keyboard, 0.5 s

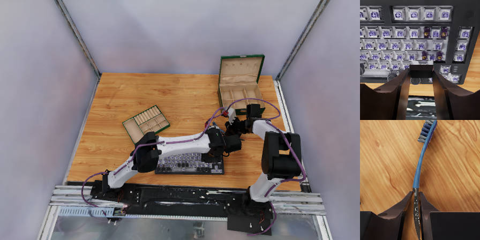R 221 927 471, -61 70 36, 55 6 83, 8. L 112 885 314, -1 95 32, 100 2 -1, 30. Camera 954, -2 86 51, 100 3 0

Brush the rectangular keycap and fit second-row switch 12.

R> x8 L> d2 f4 s7 k1 e4 l1 x30
